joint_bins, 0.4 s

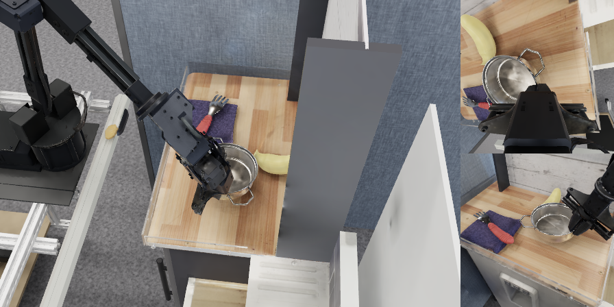R joints -25 12 23 21 58 -19, 288 -82 62, 9 30 -95, -27 -91 -31, 4. Camera 372 -522 711, -8 62 -78, 99 13 0

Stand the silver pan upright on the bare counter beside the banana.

127 135 131 130 119 122 0
